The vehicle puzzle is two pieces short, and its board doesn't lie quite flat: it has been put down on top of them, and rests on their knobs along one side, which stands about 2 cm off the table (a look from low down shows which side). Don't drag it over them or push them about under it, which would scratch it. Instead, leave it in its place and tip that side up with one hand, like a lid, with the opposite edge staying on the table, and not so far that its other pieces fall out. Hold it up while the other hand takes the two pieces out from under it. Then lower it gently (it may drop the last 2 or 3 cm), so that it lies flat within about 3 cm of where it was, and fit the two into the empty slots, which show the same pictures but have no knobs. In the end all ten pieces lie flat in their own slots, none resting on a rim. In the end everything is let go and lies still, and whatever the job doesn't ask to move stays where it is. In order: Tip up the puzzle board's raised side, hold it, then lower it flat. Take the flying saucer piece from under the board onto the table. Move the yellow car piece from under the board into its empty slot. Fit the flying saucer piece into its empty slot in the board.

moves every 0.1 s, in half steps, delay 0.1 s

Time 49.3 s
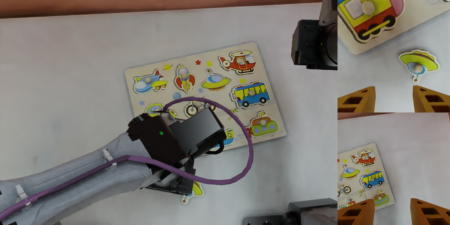C572 R561646323508589544600495492033 L500691277506600499597494479033

R486460501515494509500 L536512497505500508500
R490470499511494507500 L531512494505502508500
R494482498508496503500 L522508500505500508500
R498492502 L516506503507500507500
L512506505507500507500
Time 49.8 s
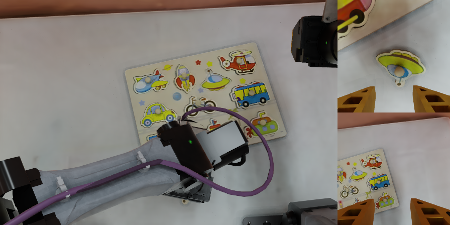C572 R559641323503587550600499496033 L507694274504600498597496477033

L509508507507500507500
L509508507507500507500
L509508509508500505500
L507508509508502505500
L505502510508502505500
